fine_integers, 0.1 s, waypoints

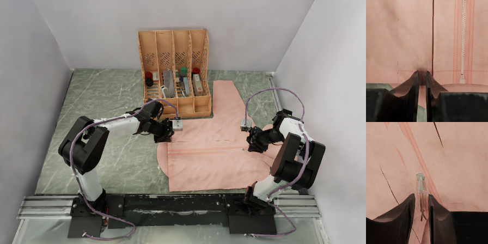R 245 -338 48, 17 54 -83, 94 -35 -4, 18. L 288 22 39, 3 -72 -69, -100 -5 1, 7. Camera -169 -1 947, 52 -3 -86, -1 -100 3
24457,-33758,4800,-22258,-15231,-6577,1829,28842,2243,3905,17980,-16978,7607,704

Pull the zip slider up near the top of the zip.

24657,-36067,5517,-22051,-15683,-6591,0,28848,2238,3825,17869,-17078,7651,0
